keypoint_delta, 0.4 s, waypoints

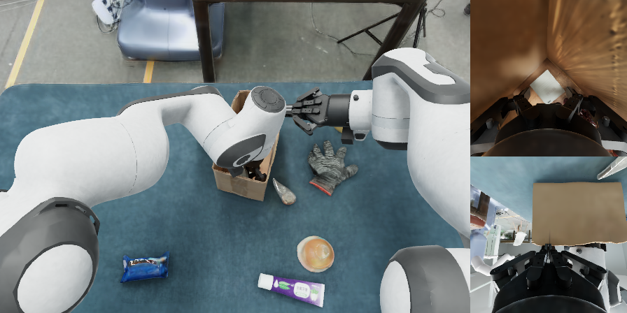R 129 692 415, -88 41 24, -26 0 -97, 1. L 26 847 308, -12 99 -10, -50 2 86, 81. Camera 871, 0 92 39, 100 0 0

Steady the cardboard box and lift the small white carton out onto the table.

R500505499500502496503501505 L499501497521499468479501536
